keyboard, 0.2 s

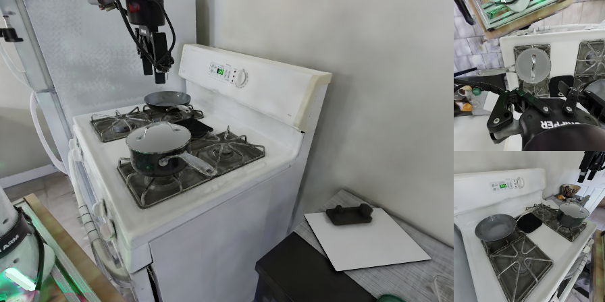R -169 141 544, 0 100 -1, -55 1 84, 88. Camera 445, 2 53 85, 100 -4 0

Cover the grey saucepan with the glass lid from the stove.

> a1 s1
